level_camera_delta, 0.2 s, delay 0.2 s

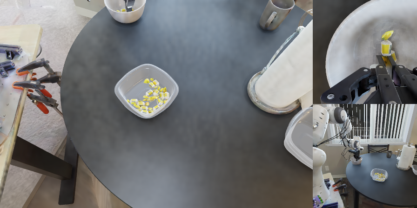R -108 547 717, -1 100 -1, -35 1 94, 11. Camera 587, 1 89 46, 100 -1 0

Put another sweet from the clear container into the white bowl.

R500502501501500499489
